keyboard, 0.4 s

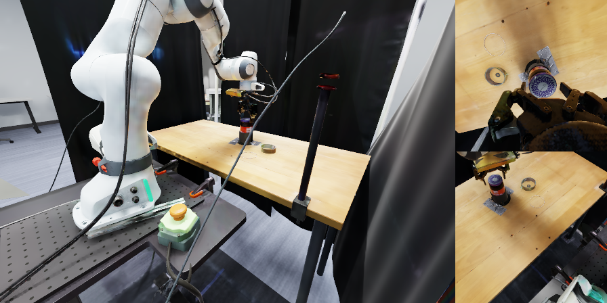R 106 259 1051, 0 100 0, -51 0 86, 84. Camera 383, 0 39 92, 100 0 0

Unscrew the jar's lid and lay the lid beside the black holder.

-
